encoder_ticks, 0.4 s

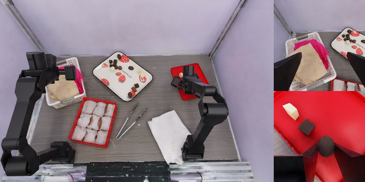R joints -2 105 53 -12 14 25, 389 -363 27, 42 -26 -87, -51 -86 1, 25. L joints 0 70 74 -44 -1 1, 353 309 284, 76 2 -65, 0 -100 -3, 86. Camera -115 -48 920, 48 0 -88, -1 -100 0
2020,3246,2657,1910,2204,2332,25,2050,2849,2890,1542,2039,2062,86

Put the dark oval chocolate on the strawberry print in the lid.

2019,3260,2647,1933,2204,2330,18,2050,2849,2890,1542,2039,2062,86
